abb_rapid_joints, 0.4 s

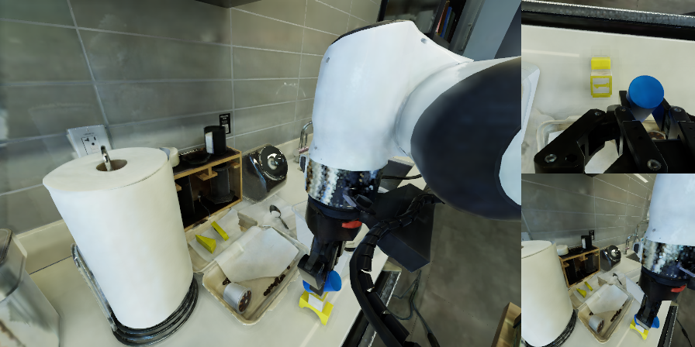R joints 35 -10 4 -138 2 126 23, 355 295 143, -4 1 -100, -25 97 2, 28. Camera 235 512 453, 72 -52 -46, -58 -82 3
MoveAbsJ [34.8,-9.8,4.1,-137.5,2.3,125.6,22.5], vmax, fine, tool0;
g_MoveTo 28.3;

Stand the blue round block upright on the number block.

MoveAbsJ [32.6,10.0,0.0,-114.0,7.2,97.4,14.6], vmax, fine, tool0;
g_MoveTo 0.1;
